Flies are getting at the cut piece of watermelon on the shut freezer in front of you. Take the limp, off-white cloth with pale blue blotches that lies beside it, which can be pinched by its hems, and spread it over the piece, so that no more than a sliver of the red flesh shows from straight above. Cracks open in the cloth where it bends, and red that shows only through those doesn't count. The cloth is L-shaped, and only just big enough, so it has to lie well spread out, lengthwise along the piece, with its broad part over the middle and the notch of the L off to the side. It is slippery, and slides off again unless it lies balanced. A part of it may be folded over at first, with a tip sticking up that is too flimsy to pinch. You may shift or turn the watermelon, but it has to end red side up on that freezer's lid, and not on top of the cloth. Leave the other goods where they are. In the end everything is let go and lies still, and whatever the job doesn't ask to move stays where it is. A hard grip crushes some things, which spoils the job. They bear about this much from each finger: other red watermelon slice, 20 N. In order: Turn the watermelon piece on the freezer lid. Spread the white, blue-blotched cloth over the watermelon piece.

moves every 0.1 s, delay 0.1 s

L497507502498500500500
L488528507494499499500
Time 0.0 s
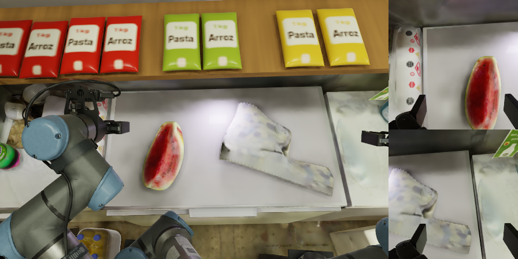C567 R618677318502587550600501494088 L435681330503588547600500495087

L478559513487499497500
L471590516480499496500
L472613512475500496500
L477629504472500497500
L486636491470501498500
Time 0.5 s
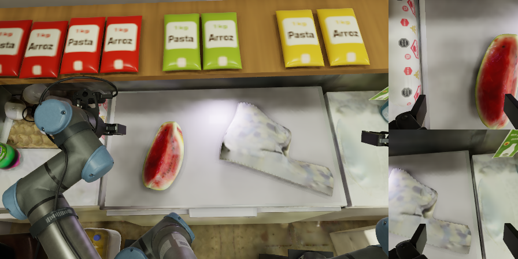C567 R618677318502587550600501494088 L425714335506597523600495497087

L494632479470502499500
L502619469471503500500
L506600465475504500500
L508575468481504501500
L506547477488503500500
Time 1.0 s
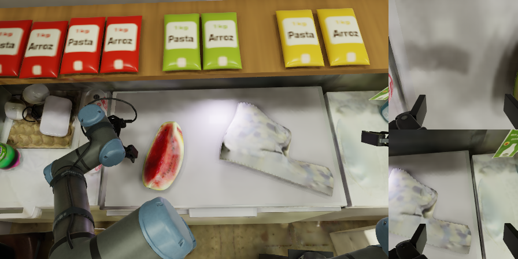C567 R618677318502587550600501494088 L423768324507598479600492496087

L503520489495501500500
L501505497
hold
hold
hold
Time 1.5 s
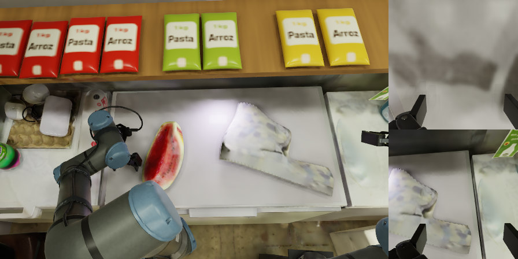C567 R618677318502587550600501494088 L424776320506596472600492495087

L503500495500497500500
L506500490500494500500
L508500486500491501500
L509500486500491500500
L509500486500491500500
L509499487500491500500
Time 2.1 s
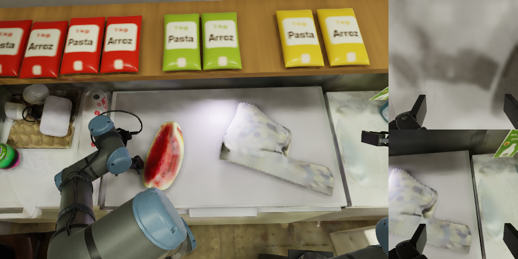C567 R618677318502587550600501494088 L427776315509596473600492505087

L510499487500491500500
L511500487500491500500
L512500487501491500500
L511500488501491500500
L511500489501491500500
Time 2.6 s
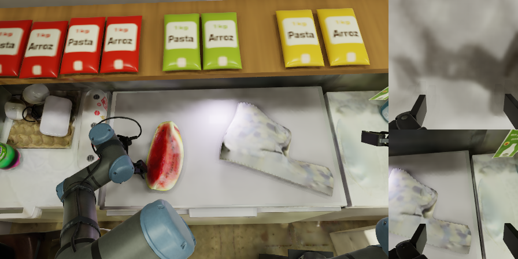C567 R618677318502587550600501494088 L432776309512596475598493519087

L512500490500491500500
L514500490500491500500
L514500490501491500500
L513500490501491500500
L513500491501491500500
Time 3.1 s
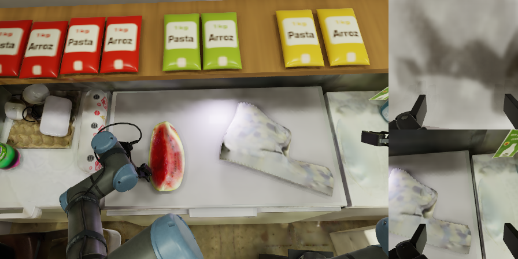C567 R618677318502587550600501494088 L437776305515596477595492531087

L514500492501491500500
L515500492501491500500
L515500493501491501500
L514500494501491501500
L515500494501491500500
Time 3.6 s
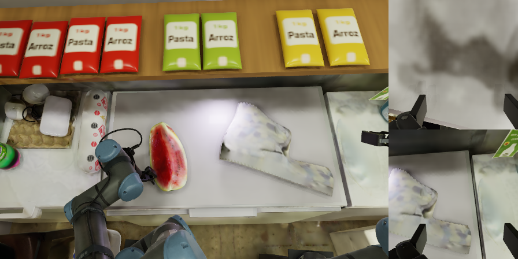C567 R618677318502587550600501494088 L443776301517597481590492544087

L515500495501491500500
L516500495501491500500
L517500495501491501500
L515499496501491501500
L515500498501491501500
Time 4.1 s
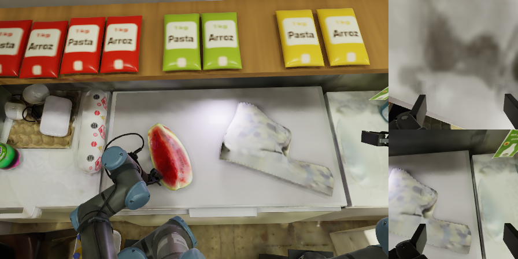C567 R618677318502587550600501494088 L450776298519597485582492557087

L515500499501491500500
L517500499501491501500
L517499498501491501500
L515500498501492501500
L515500500502491501500
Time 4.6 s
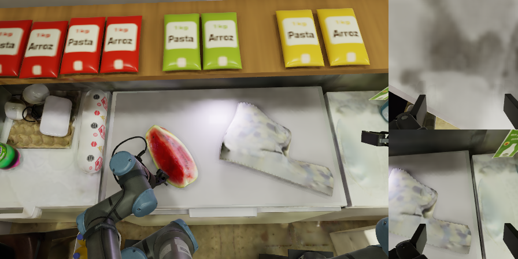C567 R618677318502587550600501494088 L457776297520597489573493568087

L515500501502491501500
L517500502502490501500
L516500502501491501500
L515500502501492501500
L515499503501492501500
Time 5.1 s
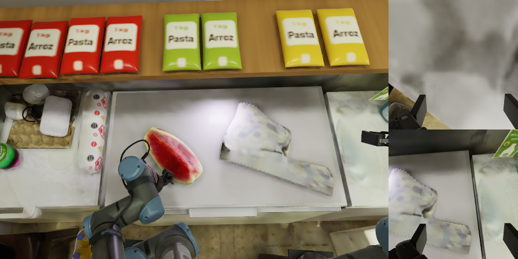C567 R618677318502587550600501494088 L464776297519598494564492577087

L515500503501491501500
L516500504501490502500
L516500504502490502500
L514500504502492502500
L514500505501492502500
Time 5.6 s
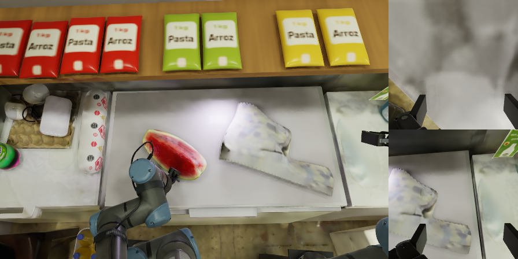C567 R618677318502587550600501494088 L470776299518598498553492585087

L514500507501492502500
L515500508501490502500
L514499509501490502500
L512499507501492502500
L508494502501496501500
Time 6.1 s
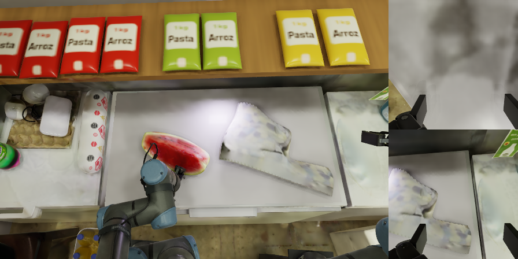C567 R618677318502587550600501494088 L478776301514599502539492592087

L505489497
L504485494
L505485495
L504485498500499500492
L504484500500499501492
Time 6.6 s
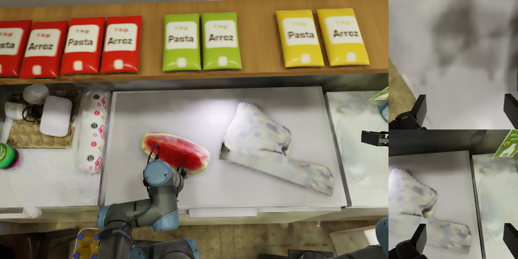C567 R618677318502587550600501494088 L480772300514599503537492592087

L504484501499498501492
L504484501
L503484501499498501500
L503483501
L504483501500499502500
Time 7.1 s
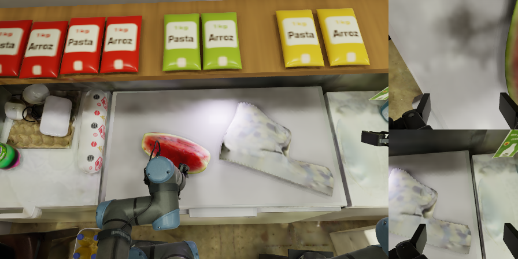C567 R618677318502587550600501494088 L482765300513599502535493593079

L503488501
L504488502500499501487
L504488503500499500487
L506484505500500500487
L506485505
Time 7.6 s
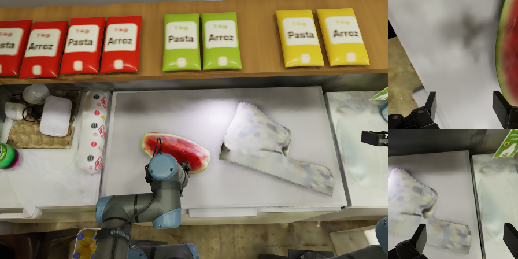C567 R618677318502587550600501494088 L483759301511599502534494594066

L507484505
L506485504
L506485504
L506486504
L504491503
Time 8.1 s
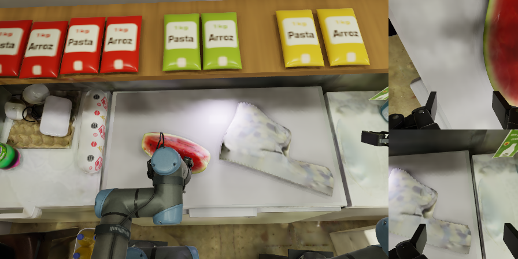C567 R618677318502587550600501494088 L486752303511599502534494594066

L502496501
hold
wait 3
L503499505
L514497517
L530497534
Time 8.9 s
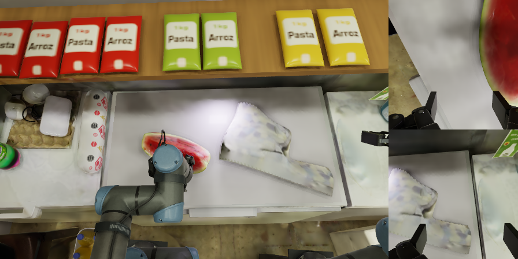C567 R618677318502587550600501494088 L488750304511599502534494594066

L548500547500499500500
L564508553
L575516551
L578524542500499500500
L569525530
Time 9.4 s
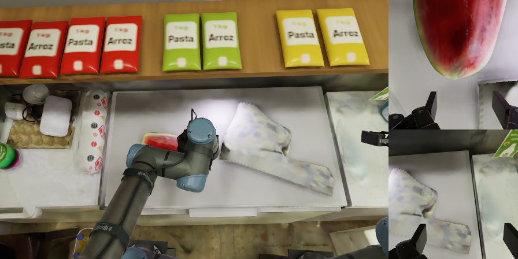C567 R618677318502587550600501494088 L513753324511599502534494594066

L548520517
L523510508
L506503502
hold
hold
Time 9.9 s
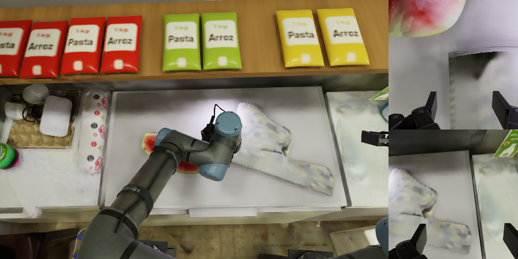C567 R618677318502587550600501494088 L529759331511599502533494594066

hold
R500501500
R499504501500502501500
R497509502499505503500
R495514504498508505500
R494519505497510507500
R493524505497512508500
R492528505497514509500
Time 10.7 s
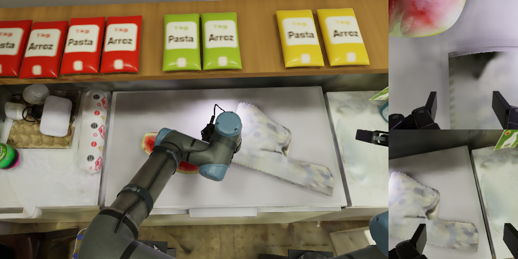C567 R617681319502588548599506485088 L529759331511599502533494594066

R491532505496516509500
R489536505496518510500
R489539504495520511500
R489541502495521512500
R489542501494523512500
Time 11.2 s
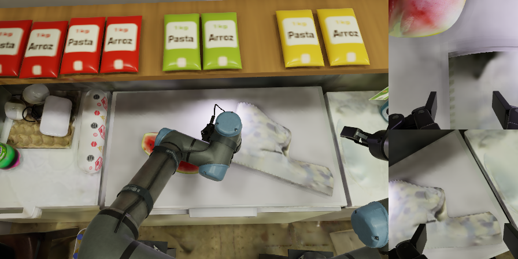C567 R613697321500591542588520457088 L529759331511599502533494594066

R489544500494524511500
R489545499494525511500
R489547496494525511500
R490547494494526511500
R490547492493526510500
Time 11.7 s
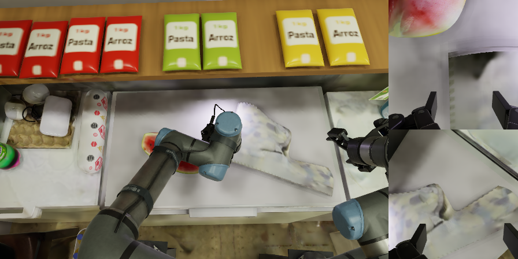C567 R608715321498594535564528429088 L529759331511599502533494594066

R492546491493527510500
R492544490493526509500
R493543488493526509500
R493541487493525508500
R495540486494525507500
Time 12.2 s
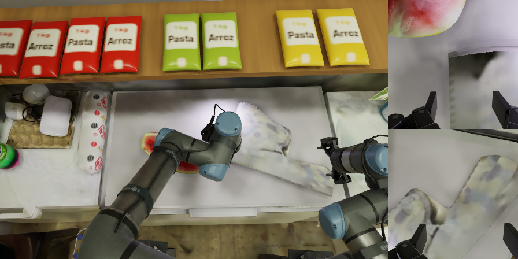C567 R604737316496597526521526406088 L529759331511599502533494594066

R496536486494523506500
R497534486494522505500
R497530486494520505500
R498528486495518504500
R498523487496516503500
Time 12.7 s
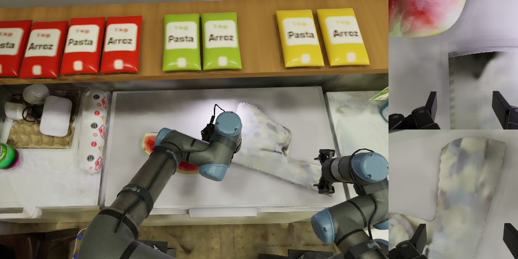C567 R603752310495598518485517403088 L529759331511599502533494594066

R499520489497513502500
R499516491497511502500
R500512493498508501500
R499507496498505501500
R500503498
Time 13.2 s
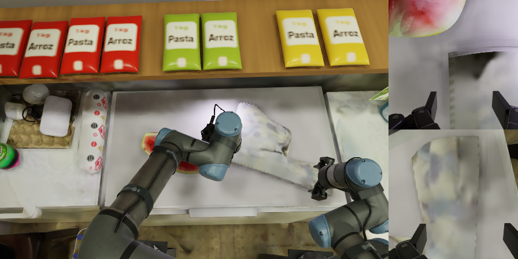C567 R602760305495599515467512407088 L529759331511599502533494594066

hold
hold
hold
hold
R500504499500500500460 L500503498500500500485
R500507498500500500460 L500505496500499500485
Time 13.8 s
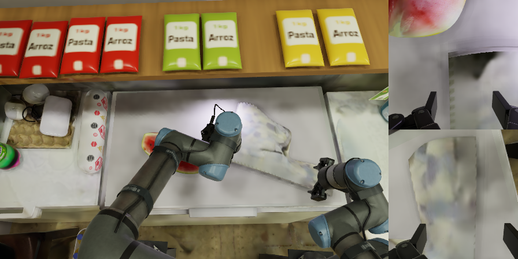C567 R602760305494599514466512407087 L529759331511599503533494594065

R500511496500500500460 L500507495500499500486
R500510496500499500469 L500506495
R501509496500499500486 L500506495
R501508497500499500491 L500506495
R501507497 L500505496
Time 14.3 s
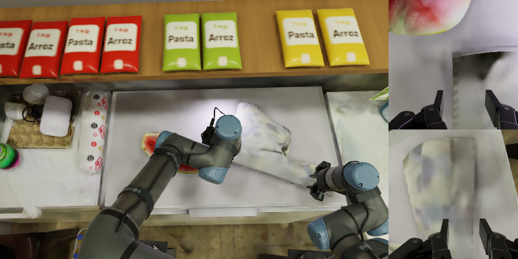C567 R603764304494599515466512407039 L529761329511599503532494595051

R500507497 L500505496
R500506497 L500504497
R500506498500500500493 L500505497500500500493
R500505498500500500493 L500504498500500500493
R500505499500500500494 L500505498500500500494
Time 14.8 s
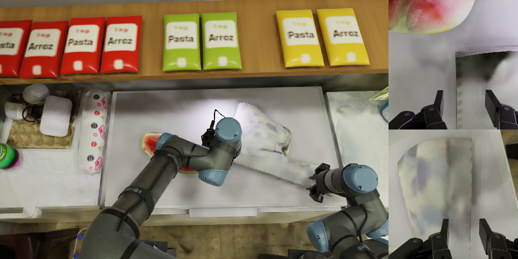C567 R603767303494599515466512407035 L529763328511599503532494595047

R500505499 L500504499
R500504499 L500505499
R500504499 L499504498
R500504499 L499504498
R500504499 L499503498
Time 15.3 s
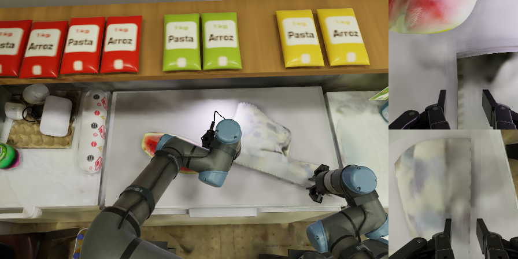C567 R603768303494599515466512407032 L529765328511599503532493595044

R500504499 L500503499
R500502499 L500503499
R500503499 L500503499
R500503499 L500503499
R500504499 L500504499
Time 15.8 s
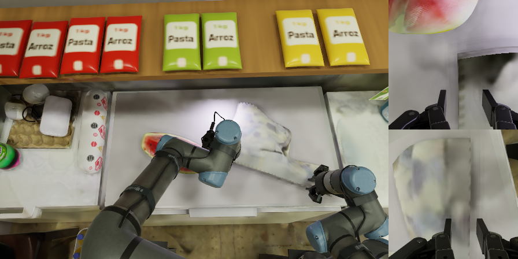C567 R603769302494599515466512407032 L529765327511599503532493595044

R500503500 L500504499
R500503499 L499504499
R500504499 L499503499
R500503499 L499502499
R500502500500500499468 L500501499499500500460
